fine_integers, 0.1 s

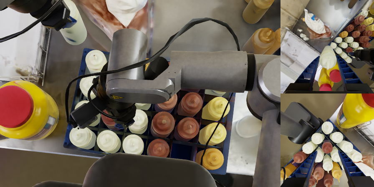R 257 77 222, -17 20 -97, 76 66 0, 72. L 435 180 398, 16 -20 -97, -76 -65 1, 55. Camera 126 -13 1169, 19 2 -98, 10 -100 0
25717,7673,22174,-12033,-26393,-1610,7220,43502,18041,39814,27312,-12491,3530,5456

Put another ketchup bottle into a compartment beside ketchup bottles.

25739,7593,19647,-12044,-26393,-1551,7246,43496,18052,39801,27308,-12496,3526,4080
